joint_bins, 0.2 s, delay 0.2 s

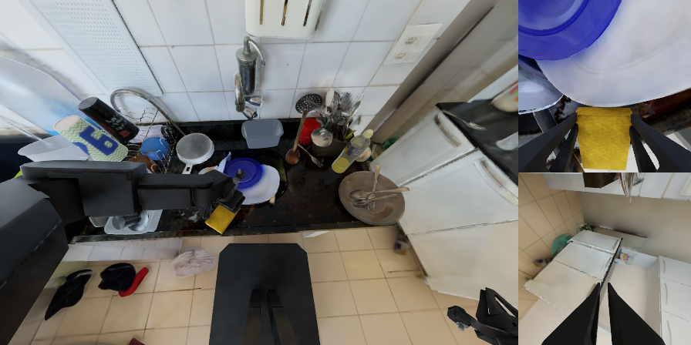R joints 66 67 33 -85 45 -73 54, 134 -551 101, 82 -45 -35, 40 0 92, 11. L joints 48 -37 -98 108 72 46 -62, 395 137 21, -7 -4 -100, -50 -86 8, 66. Torso joints 12. Base. Camera 218 27 570, 50 0 -86, 0 -100 0

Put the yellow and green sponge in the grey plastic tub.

128 128 128 128 128 128 128 30 127 131 128 127 128 133 123 156 128 128 128 128
